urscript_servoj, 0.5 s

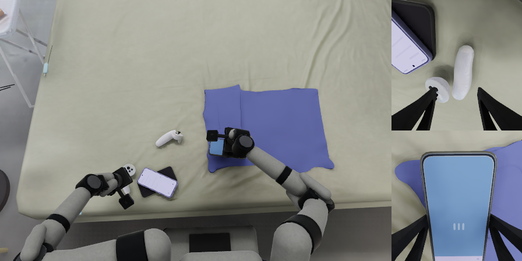R joints -34 33 -47 -109 -30 59 -79, 469 -89 67, 2 17 -98, 98 -17 -1, 77. L joints -40 91 -62 -114 -53 -26 -32, 342 351 69, 23 -3 -97, -48 86 -14, 54. Camera 46 46 1167, 42 0 -91, -4 -100 -2
servoj([-0.5857, 0.5801, -0.8122, -1.8980, -0.5295, 1.0283, -1.3756]) # right
rq_move(37) # right
servoj([-0.7053, 1.5962, -1.0804, -1.9882, -0.9189, -0.4532, -0.5601]) # left
rq_move(102) # left

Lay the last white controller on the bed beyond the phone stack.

rq_move(81) # right
servoj([-0.6285, 1.5305, -1.0768, -1.9099, -0.9971, -0.4199, -0.5036]) # left
rq_move(98) # left
